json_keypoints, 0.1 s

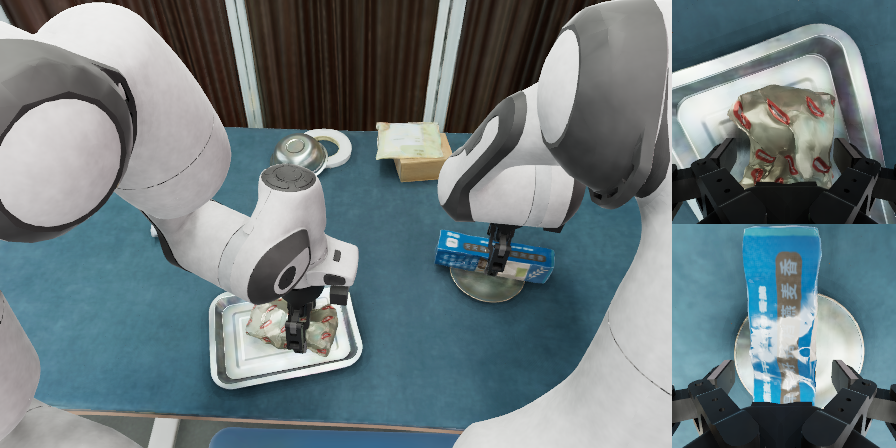R 465 -284 48, 0 0 -100, -98 19 0, 85. L 318 45 23, -9 -1 -100, -99 9 9, 85. Camera -113 -39 819, 63 4 -77, 4 -100 -2
{"right": {"points": [465.6, -284.7, 167.9, 516.8, -294.3, 47.7, 413.8, -274.3, 48.1]}, "left": {"points": [328.8, 46.0, 142.9, 265.5, 49.8, 28.3, 369.5, 39.9, 18.5]}}

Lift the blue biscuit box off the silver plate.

{"right": {"points": [462.9, -287.2, 168.8, 514.9, -295.9, 48.9, 411.4, -278.3, 48.7]}, "left": {"points": [314.3, 54.3, 137.8, 261.5, 59.8, 18.0, 365.9, 48.8, 17.5]}}
